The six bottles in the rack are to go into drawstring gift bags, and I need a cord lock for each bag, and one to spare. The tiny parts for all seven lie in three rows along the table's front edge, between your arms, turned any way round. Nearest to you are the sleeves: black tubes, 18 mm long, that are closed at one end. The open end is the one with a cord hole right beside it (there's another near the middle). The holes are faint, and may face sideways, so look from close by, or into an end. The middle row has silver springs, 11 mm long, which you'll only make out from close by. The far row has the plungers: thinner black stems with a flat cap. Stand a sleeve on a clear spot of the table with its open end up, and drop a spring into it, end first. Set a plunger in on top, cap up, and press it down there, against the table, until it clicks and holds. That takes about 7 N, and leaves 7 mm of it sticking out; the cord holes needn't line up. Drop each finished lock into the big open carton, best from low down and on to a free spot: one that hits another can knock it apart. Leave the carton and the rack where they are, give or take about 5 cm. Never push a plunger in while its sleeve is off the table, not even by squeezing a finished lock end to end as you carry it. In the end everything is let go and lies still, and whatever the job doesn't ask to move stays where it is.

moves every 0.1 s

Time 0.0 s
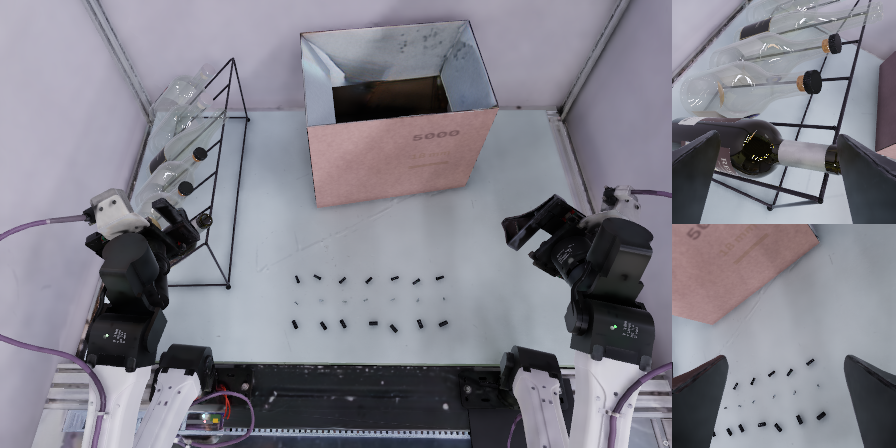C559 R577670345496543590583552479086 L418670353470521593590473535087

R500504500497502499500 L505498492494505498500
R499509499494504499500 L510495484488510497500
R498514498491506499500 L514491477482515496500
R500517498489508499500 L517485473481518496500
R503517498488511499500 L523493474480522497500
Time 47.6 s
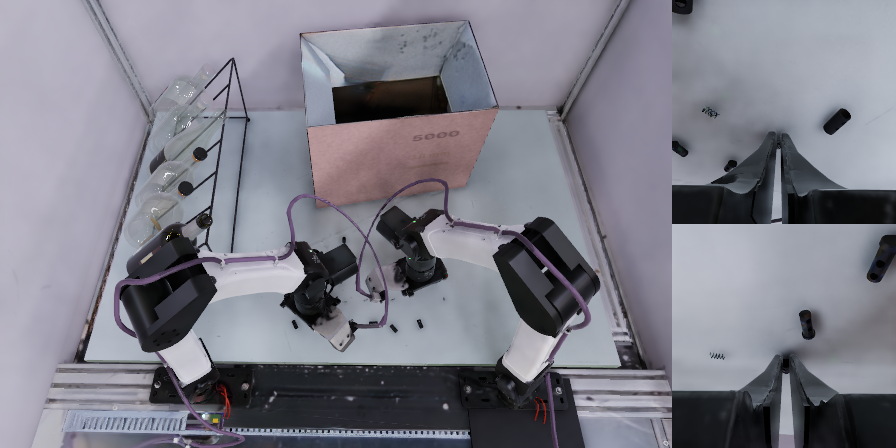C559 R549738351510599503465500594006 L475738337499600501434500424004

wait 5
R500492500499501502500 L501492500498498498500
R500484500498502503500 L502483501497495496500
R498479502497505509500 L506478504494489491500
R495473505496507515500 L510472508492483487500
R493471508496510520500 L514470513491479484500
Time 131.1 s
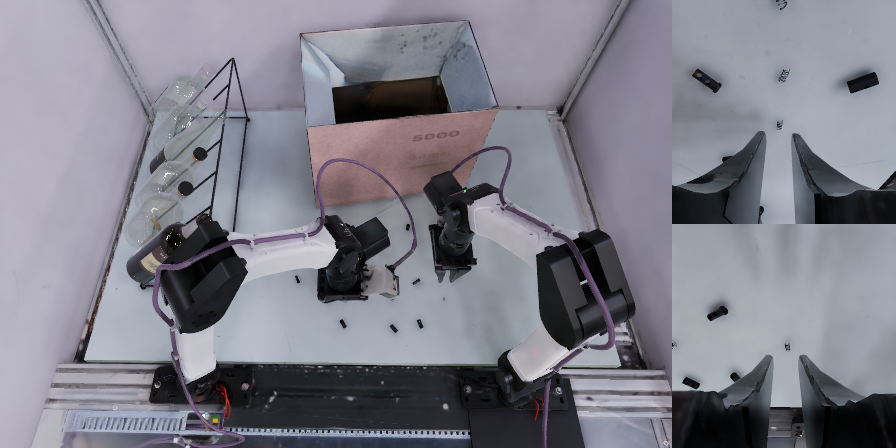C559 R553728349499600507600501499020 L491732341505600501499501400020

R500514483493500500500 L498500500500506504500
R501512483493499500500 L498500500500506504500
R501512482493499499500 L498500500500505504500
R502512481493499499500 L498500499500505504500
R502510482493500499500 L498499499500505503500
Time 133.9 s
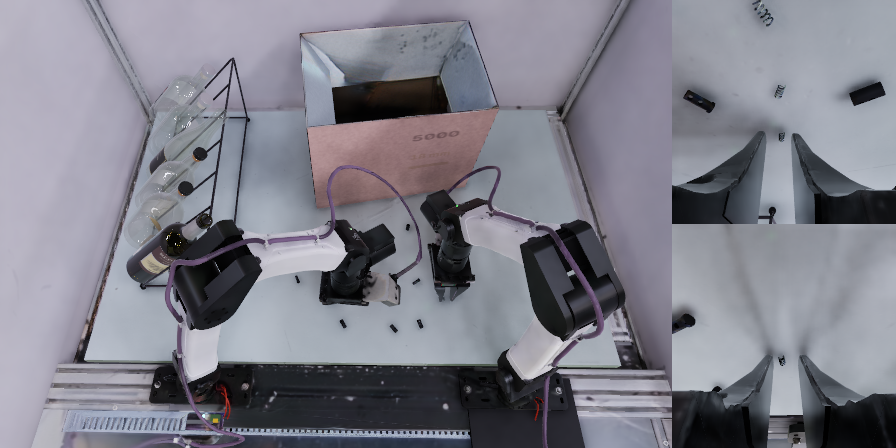C559 R554738342501600497600499500020 L491736341500600500491500400020

R497501507503498501500 L496507498
R497500506502498501500 L496507498
R498500506 L495507498
R498500505 L496506498
R498500505 L498503499
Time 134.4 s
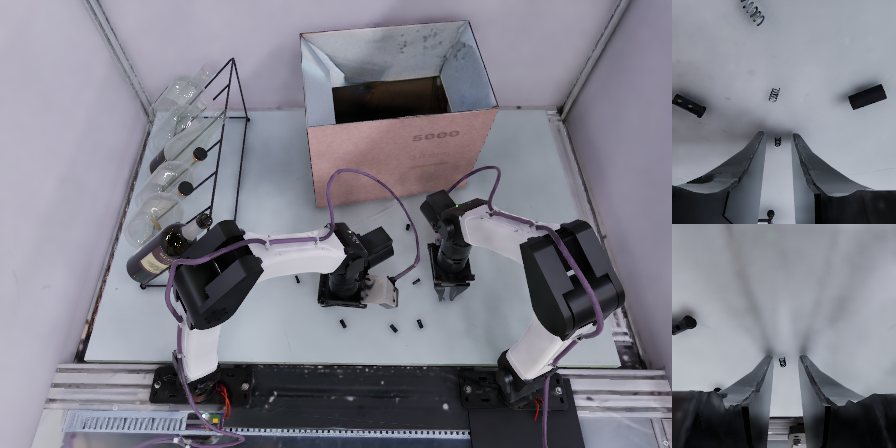C559 R554738343501600498600499500020 L490738340499600500490500400020

R498500505
R498500505
R498500505
R498500505
R498500505
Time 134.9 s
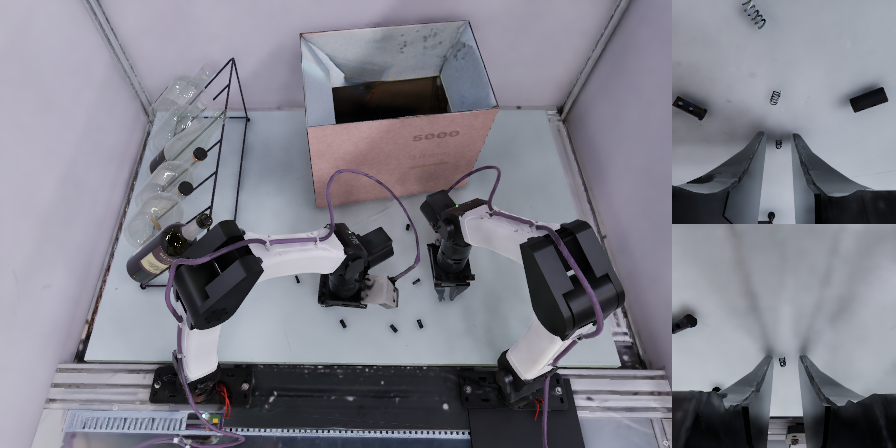C559 R554738343501600497600499502020 L490738340499600500490500400020

R498497506 L499499500500500500486
R498494506 L500500500500500500486
R498491506 L500499500500500500490
R498488504
R500492501
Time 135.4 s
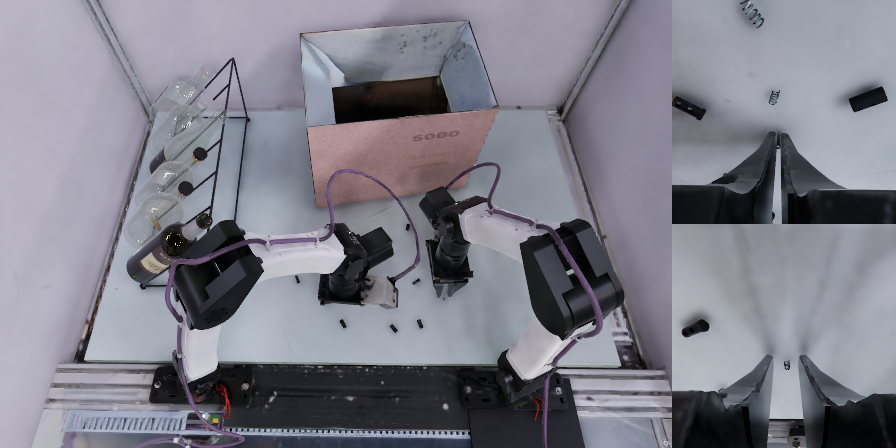C559 R553737345500600500600500502020 L490738340499600500490500400004

R501495498
R502496496
R502496496
R502496496
R502496496
R502496496
R502497496
R502497497
R501497498
R501497499
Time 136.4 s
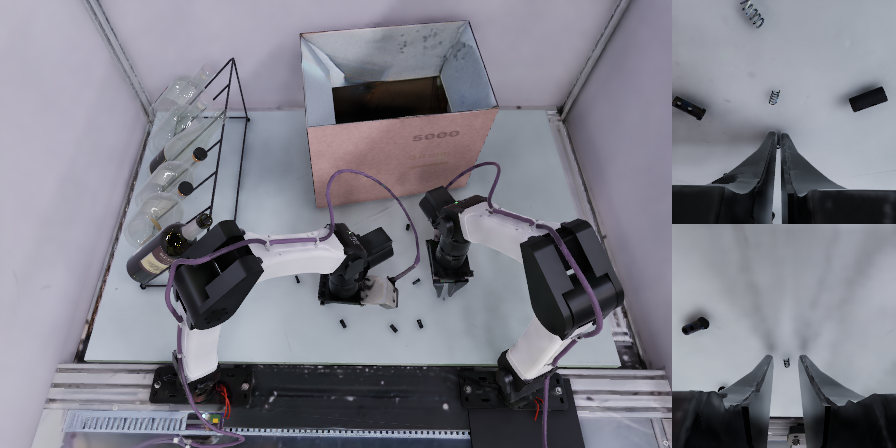C559 R553737344500600499600500502020 L490738340499600500490500400004

R500497500
R500498501
R499498502
R499498502
R499498502
hold
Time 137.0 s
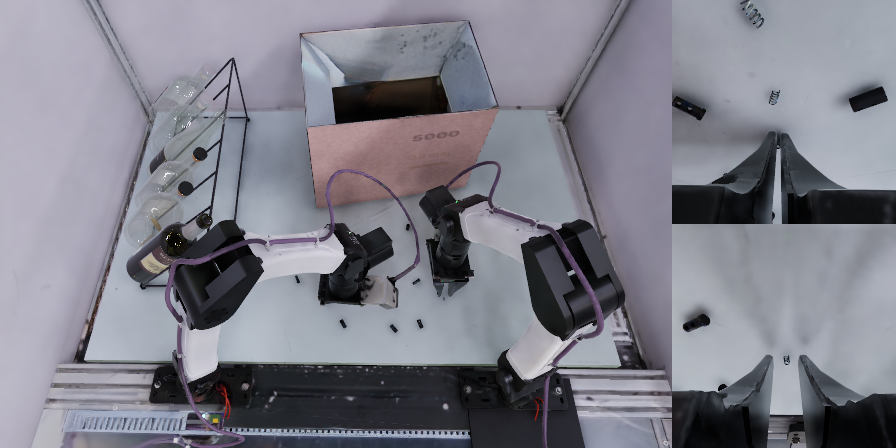C559 R553736345500600499600500502020 L490738340499600500490500400004

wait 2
R500503500
R501506500
R501507500
R501508499
R501508499
R501508498
R502508497
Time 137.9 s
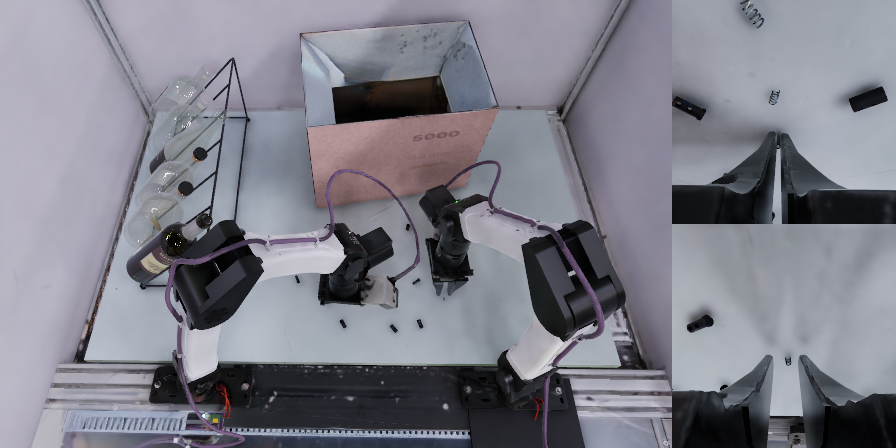C559 R553736345499600500600501502020 L490738340499600500490500400004

R502508497
R502508497
R502508497
R502508496
R503507495
R502506496
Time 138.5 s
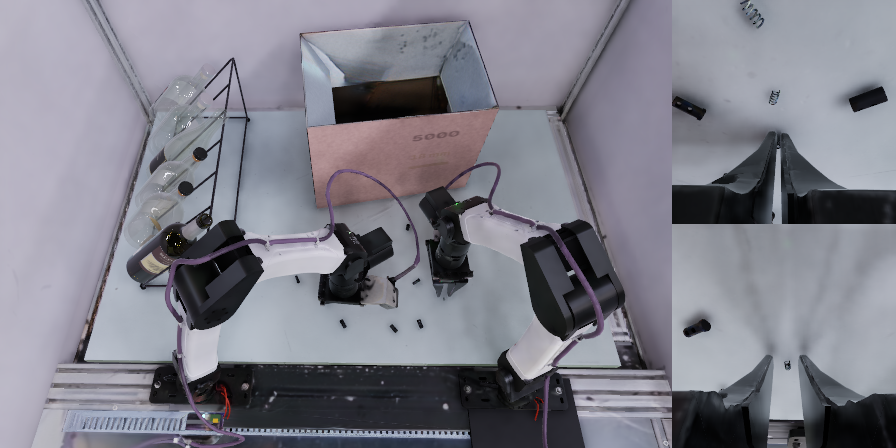C559 R553738345500600500600500502020 L490738340499600500490500400004

R501504498
hold
hold
hold
R500500500500500500485 L504491503501499496500
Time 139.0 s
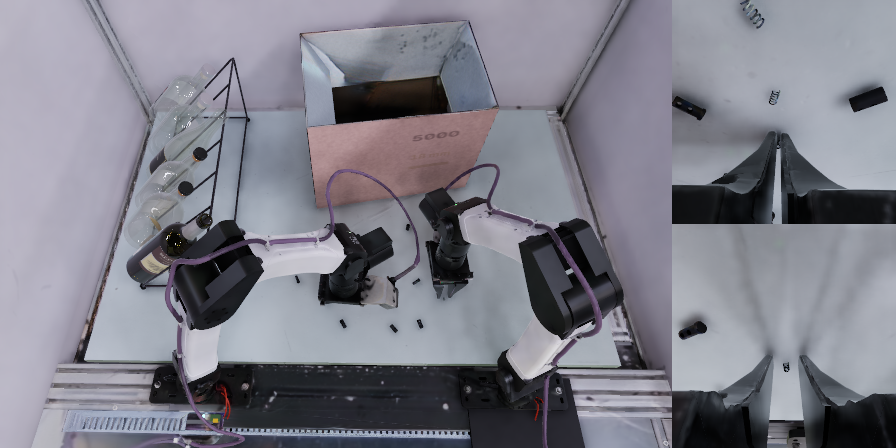C559 R553738344500600499600500502020 L490738340499600500490500400004

R500500500500500500485 L507483505502497492500
R499500500500500501491 L508477508502493486500
R498500499 L509474510501489480500
R496491504504500502500 L507477512500486477500
R494482508508499503500 L503484511498484477500
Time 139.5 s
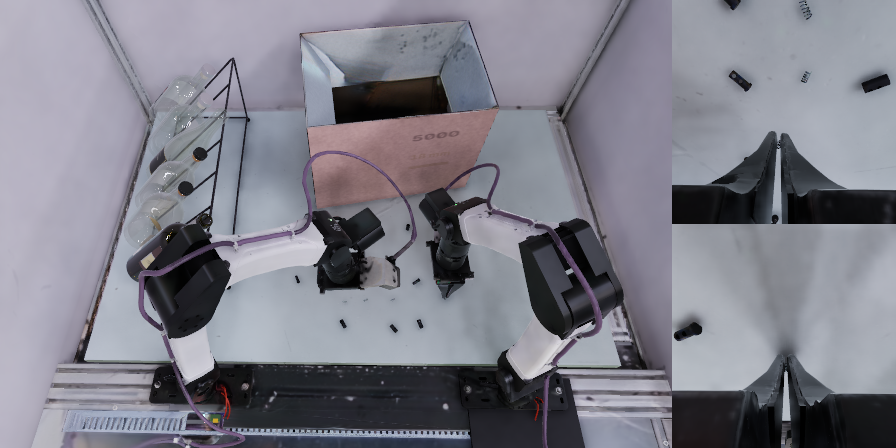C559 R554738345501600500600499502003 L493728345518598506499507400004

R492475513516497504500 L501491509497484478500
R491469517522495504500 L504494509497485477500
R492469521527494504500 L506493512499485475500
R493472524528494503500 L508491515501485474500
R494476527528494502500 L509490518502485474500
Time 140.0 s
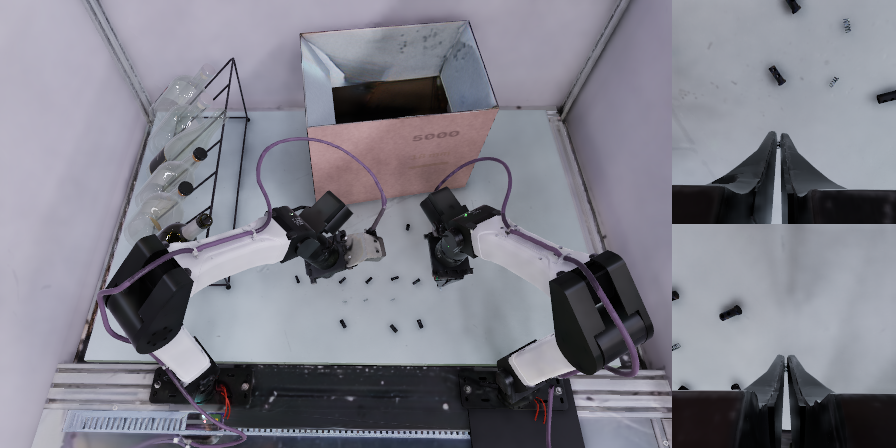C559 R550730348495598521600503507003 L492724350539591512516507402004

R493477531528494502500 L511489520503485473500
R491476535529493503500 L511490521504485473500
R490474537531493504500 L511490522505486473500
R489473539532493504500 L511489523507486472500
R488472540532493505500 L511487525509486472500
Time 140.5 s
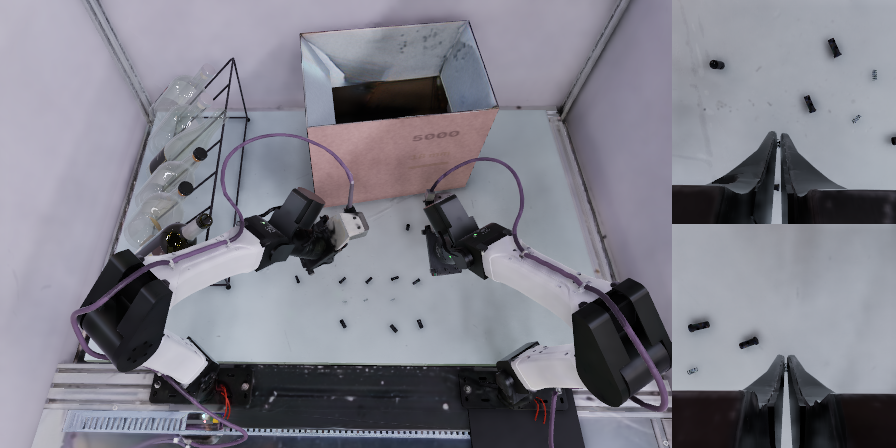C559 R548726356489588547599504516003 L493720358558577527535507407004

R487470542533494506500 L511486525510486472500
R486469543533494506500 L511483526511486472500
R486467542534494507500 L510482526513486471500
R485464543535493507500 L509481526514486471500
R486463541536494508500 L507480524516486471500
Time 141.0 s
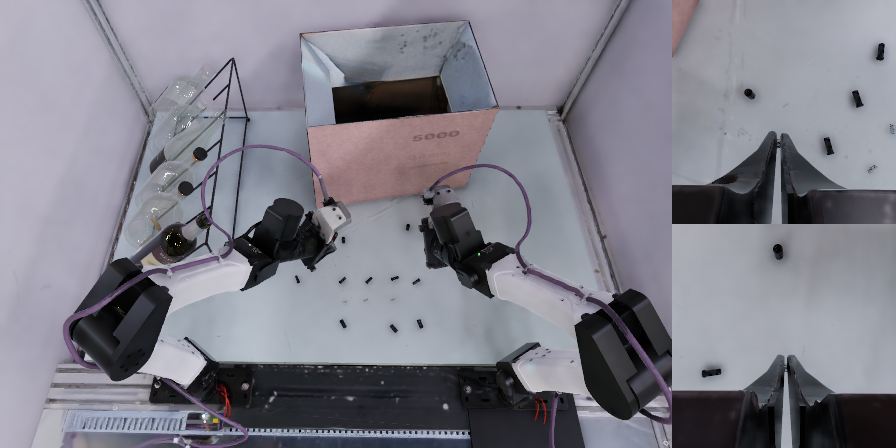C559 R544723366479568570597504525003 L495718365571552547553505415004

R486460541536494509500 L506477525517485472500
R487458539537494510500 L503481523517484473500
R488456538537494511500 L500487520516484475500
R489460533537493511500 L497500513512484479500
R491464529536493511500 L495507508510485483500
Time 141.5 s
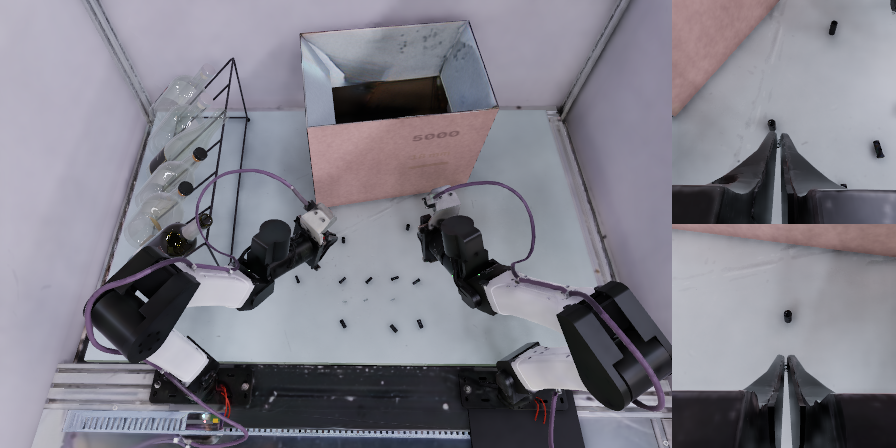C559 R541721374469542585594503533003 L495719371570528565567503426004

R493473523532493509500 L496505505508487486500
R494477518527493508500 L497502503507490488500
R494475515523494507500 L497496503506493490500
R495474513520495506500 L496498501504494492500
R495474511518496506500 L495502498502496495500
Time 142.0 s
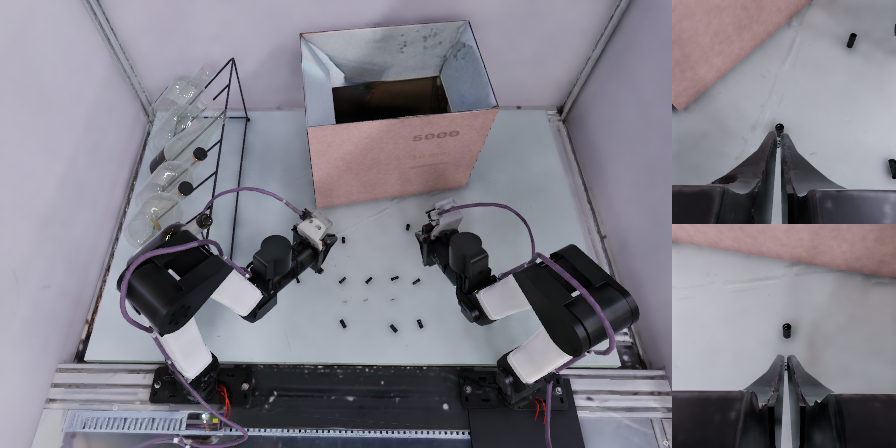C559 R540725377462527588592502539003 L495721373566519573574502433004

R497479509515497504500 L495508496500497497500
R498481508513497503500 L496509495499498498500
R499482508511498502500 L497507495499498498500
R499483507510498502500 L497505494
R500487506508499501500 L497504494
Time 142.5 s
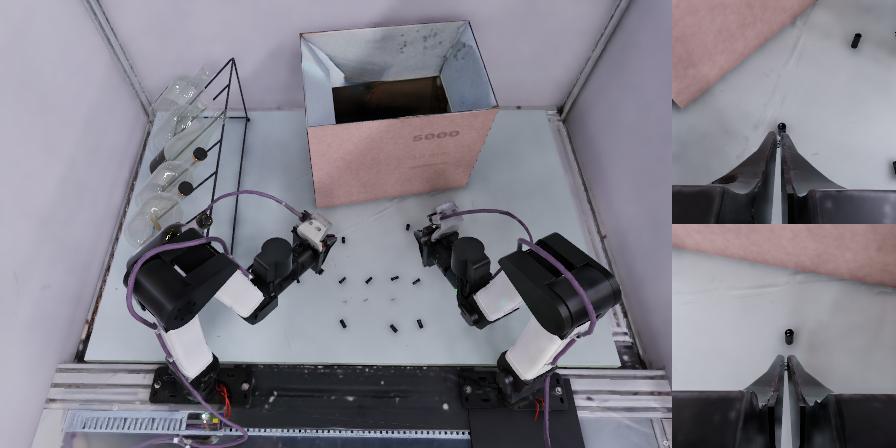C559 R540725377459522588591502541003 L494722373564518574575502434004

R500491505506499501500 L497505494
R501490505506499501500 L496505494
R501487506507499501500 L497505495
R501485506507499501500 L499501498
R500484506507500501500
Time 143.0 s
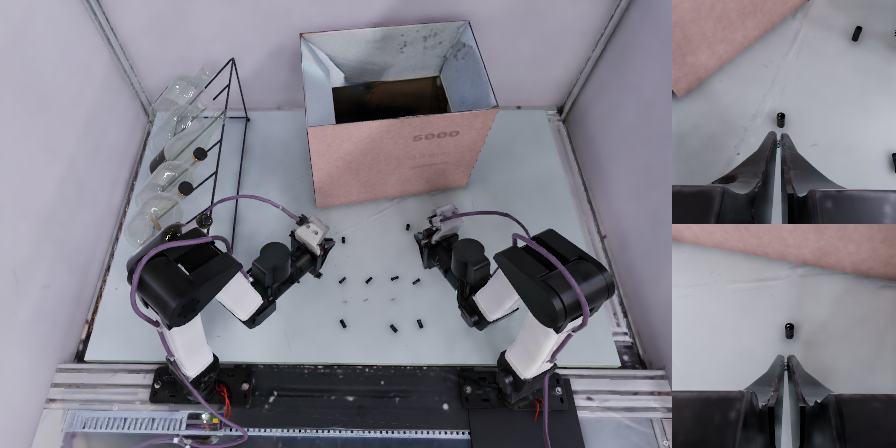C559 R540727377459523588591502542003 L493724371564518575576500435004

R500485506507500501500 L501498500
R500485506507500501500
R501486506507500501500
R500490504505500500500 L499502500
R499494503 L499502500
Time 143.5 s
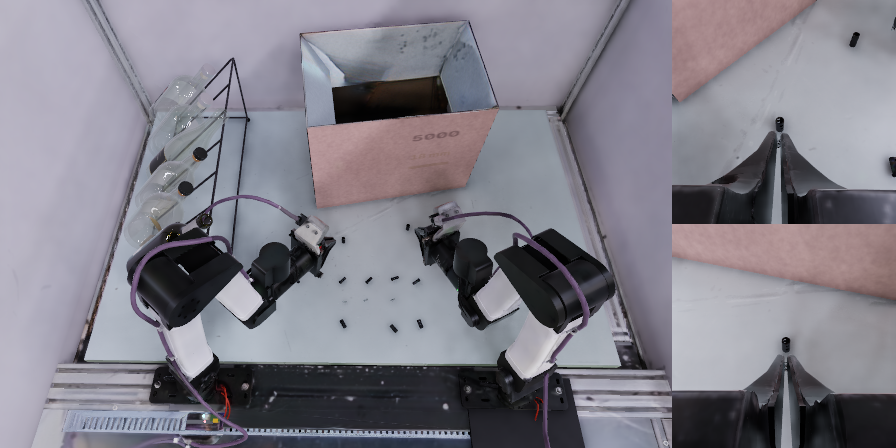C559 R540723378459518589591501542003 L494723371564517575576500435004

R499498501 L499502500
L499502500
L499502500
L499502500
L500502499
L500502499
L500502499
L499502500
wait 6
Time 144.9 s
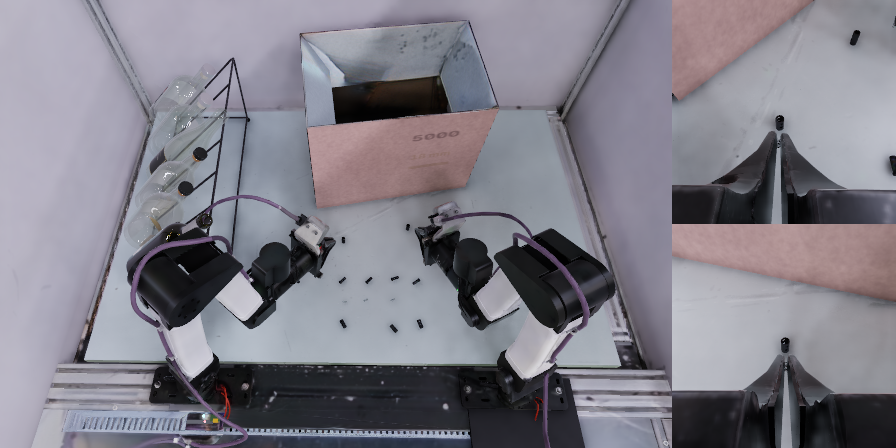C559 R540723378459518589591500542003 L494723371564518575576500435004

hold
R499498501
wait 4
R497499507 L506500506
R494498513 L510500512
R493499515 L512499514
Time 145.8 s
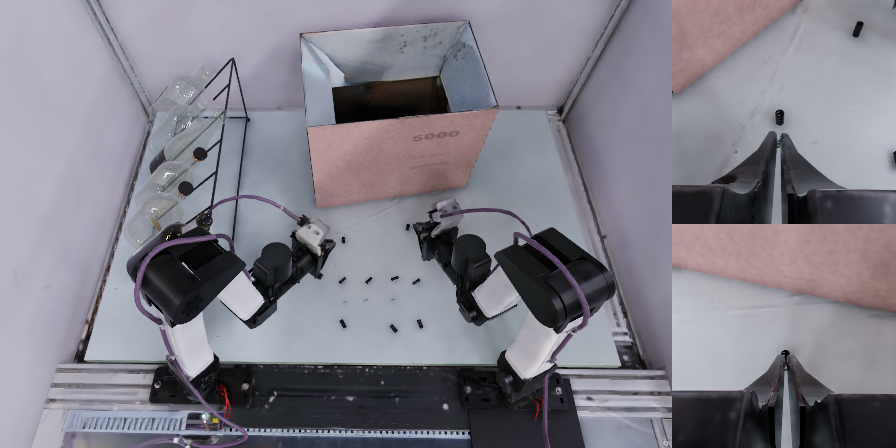C559 R539721381458515590591500542003 L494726372564520574576500435004

R494505513 L514494518
R496513509496500498500 L514490516503501498500
R496515507496500498500 L513491515503500498500
R496513507496500498500 L512491514503500498500
R497512505497500498500 L512491513503501498500
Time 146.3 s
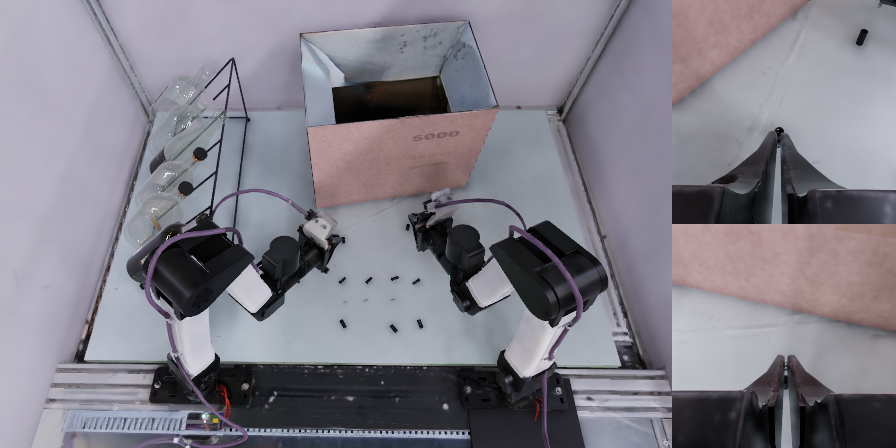C559 R537720385458515590591500542003 L497726375564521574576500435004

R499514503497500499500 L509493512503500498500
R500517501497500499500 L508496510503500498500
R500518501497500499500 L508497508503501498500
R499511501 L508492508504500497500
R499504501 L509484509506500496500
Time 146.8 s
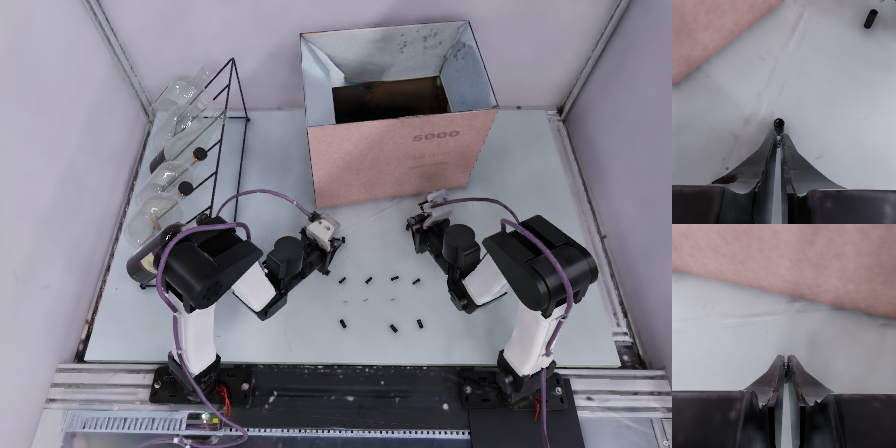C559 R537725386459519589591500542003 L497731375563525574576500435004

L510479510507501495500
L508479511507500495500
L508480511506500495500
R499502501 L509480510506500495500
R500502500 L507483508505500496500
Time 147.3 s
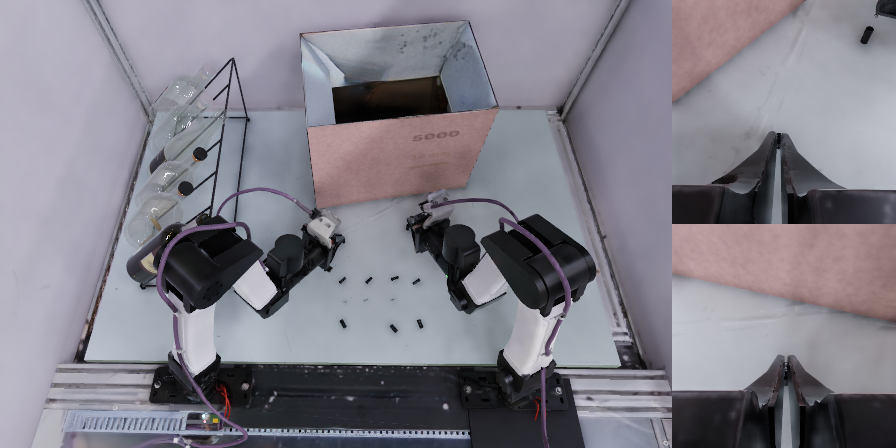C559 R537725386459518589591500542003 L499728377564520574576500435004

R500501500 L504488505504500497500
L501494502
L500497501
hold
hold
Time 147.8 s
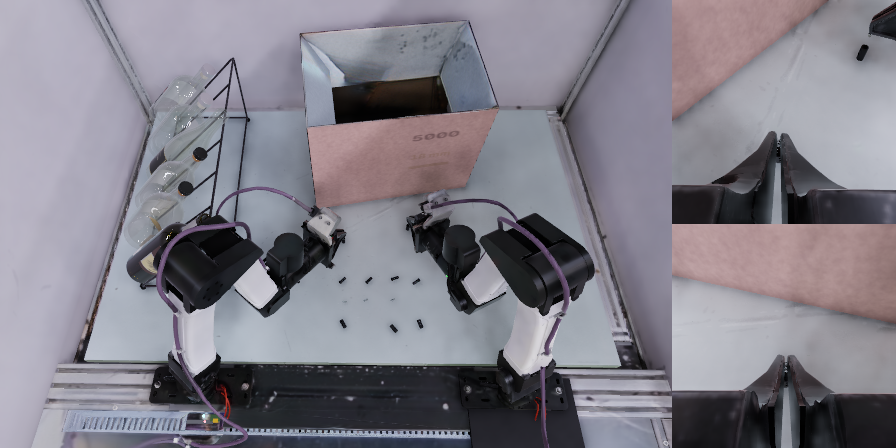C559 R536725386459517589591500542003 L499726378564517575576500435004

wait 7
R500504500 L500504500499500501500
R500506499499500499500 L500507500
R500509500 L500509500
R500507500 L500511499
R500506501 L500511500
R500504501 L500508500
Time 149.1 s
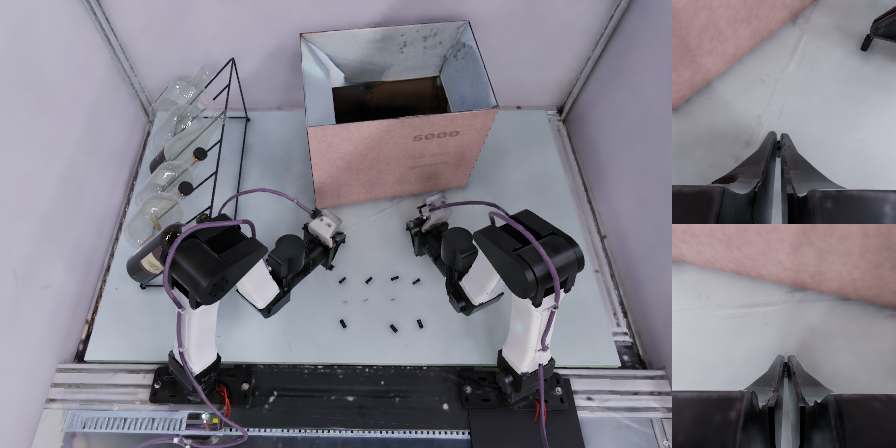C559 R537729386459520589591500542003 L499729378564519575576500435004

R500502501 L500507501
L500504500
L500502500
hold
hold
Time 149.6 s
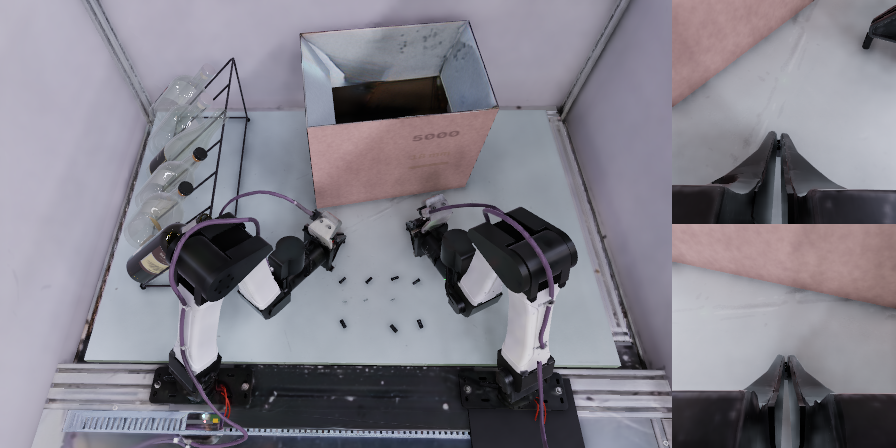C559 R537730386459519589591500542003 L499730378564518575576500435004

L500503500
L500503500
L500502500
hold
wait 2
R500501499499500500505 L500501500499500501505
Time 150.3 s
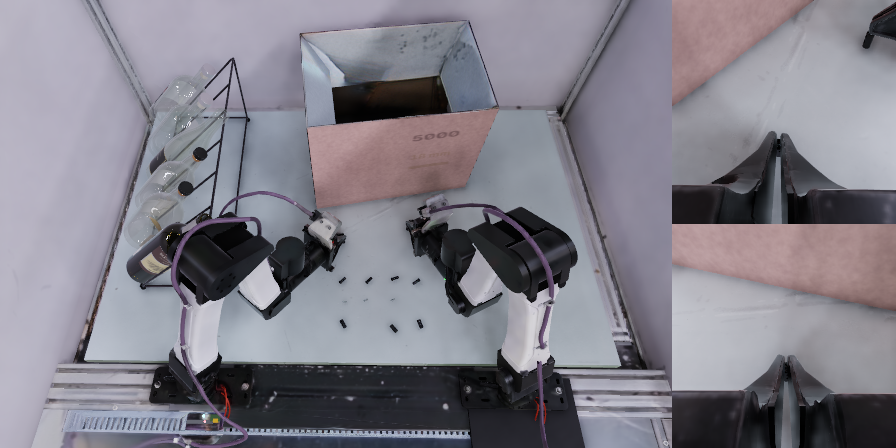C559 R536729386459518589591500542003 L499730378564518575576500435004

R500501499499500500505 L500501500499500501505
R500501500499500500505 L500501500499500501505
L499502499
L499502499
hold
hold
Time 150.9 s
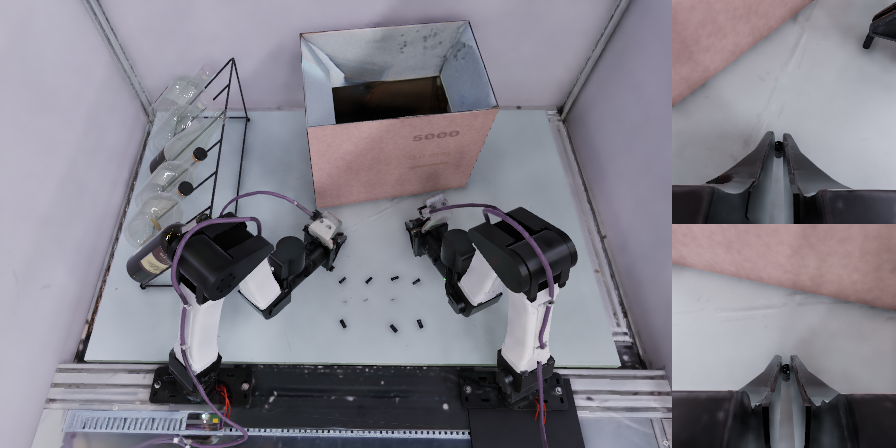C559 R536729386459518589591500542007 L500730378564518575576500435007

hold
R499491501498498499500 L500496500
R498481501497497499500 L500491500
R495478499494490496500 L498485499498499502500
R491478498491485495500 L496479497497497502500
